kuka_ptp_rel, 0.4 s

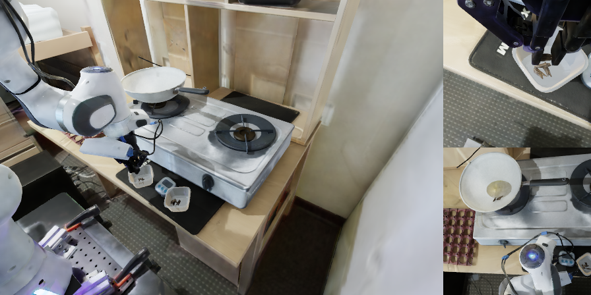R joints 41 -2 -29 -163 -3 161 -9, 353 83 74, -1 0 -100, 39 -92 0, 17. Camera 101 -466 624, 61 44 -65, 58 -81 -1

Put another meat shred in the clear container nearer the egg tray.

PTP_REL {A1 -0.64, A2 0.02, A3 0.62, A4 0.01, A5 0.19, A6 0.06, A7 -0.15}
GRIP(16.1)
